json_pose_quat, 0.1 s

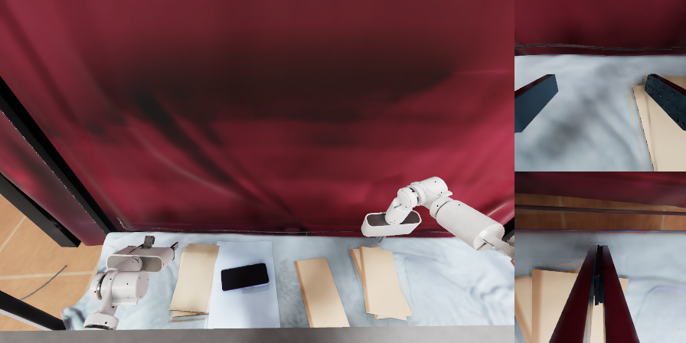R 532 -456 32, 17 -15 -98, -2 -99 15, 0. L 495 343 72, 70 -4 -71, -5 -100 0, 94. Base. Camera 57 -2 865, 71 0 -70, -1 -100 -1
{"right": {"position": [0.532, -0.456, 0.032], "rotation": [0.073, 0.994, -0.003, 0.084], "gripper": 0.000}, "left": {"position": [0.495, 0.343, 0.072], "rotation": [0.010, 0.924, -0.023, 0.382], "gripper": 0.094}, "base": [0.000, 0.000, 0.000]}

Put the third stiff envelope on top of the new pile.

{"right": {"position": [0.535, -0.446, 0.032], "rotation": [0.019, 0.994, -0.080, 0.069]}}
